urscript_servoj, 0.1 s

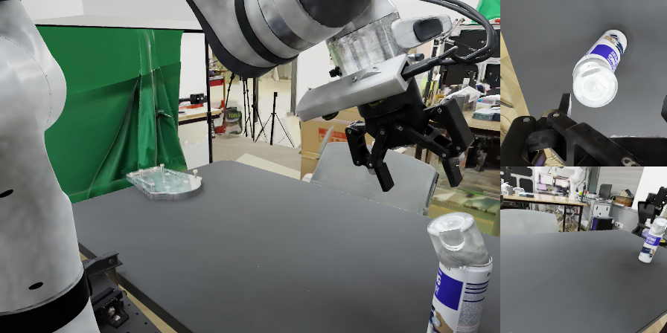R joints -29 -16 2 -156 -33 159 1, 420 -227 255, 23 -36 -90, 4 93 -37, 88. Camera -55 -416 436, 64 70 -31, 74 -67 0
servoj([-0.5044, -0.2730, 0.0302, -2.7168, -0.5787, 2.7728, 0.0132])
rq_move(0)

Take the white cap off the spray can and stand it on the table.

servoj([-0.5360, -0.2323, 0.0375, -2.6914, -0.6267, 2.8036, 0.0489])
